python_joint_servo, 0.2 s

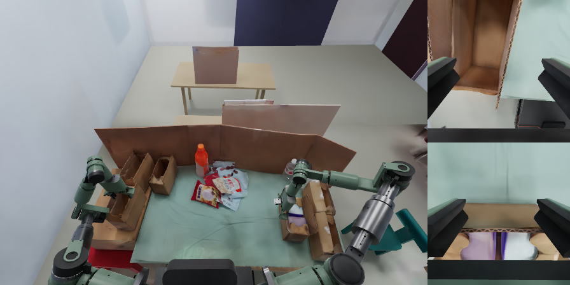R joints -4 30 -2 -112 91 76 -19, 372 -398 179, 0 1 -100, 100 -9 0, 69. L joints 35 62 -79 -110 -72 142 -67, 414 457 270, 1 0 -100, 4 -100 1, 75. Camera -77 -31 1254, 67 0 -75, -1 -100 -1
right.servo_j([-0.065, 0.519, -0.028, -1.961, 1.588, 1.322, -0.333])
right.gripper.move(0.069)
left.servo_j([0.603, 1.089, -1.375, -1.920, -1.254, 2.478, -1.167])
left.gripper.move(0.075)

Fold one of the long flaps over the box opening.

right.servo_j([-0.040, 0.492, -0.063, -1.952, 1.608, 1.316, -0.376])
right.gripper.move(0.070)
left.servo_j([0.603, 1.093, -1.373, -1.926, -1.256, 2.480, -1.176])
